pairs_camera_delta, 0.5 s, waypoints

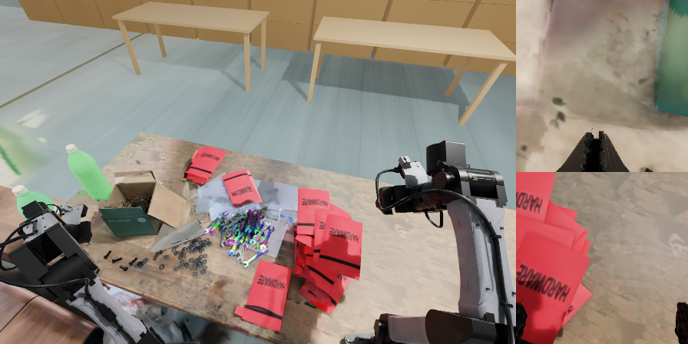R 374 85 679, -4 25 97, 100 -3 5, 94. L -606 226 894, -4 29 96, 98 -19 10, 7. Camera 867, 0 -70 -71

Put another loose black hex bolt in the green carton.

R: position x=+0 y=+0 z=+0 | L: position x=-14 y=-87 z=-50 rotation rx=+4.6 ry=-9.1 rz=-3.7 grip=-7
